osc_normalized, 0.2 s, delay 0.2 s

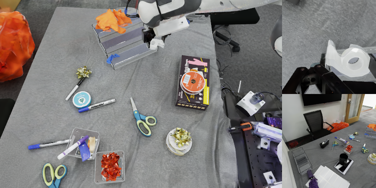R 512 -476 87, 2 1 -100, 88 47 3, 71. Camera 539 137 742, 3 -46 -89, -100 -7 0

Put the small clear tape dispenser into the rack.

[0.074, -0.003, -0.020, -0.002, 0.002, 0.030, 0.28]
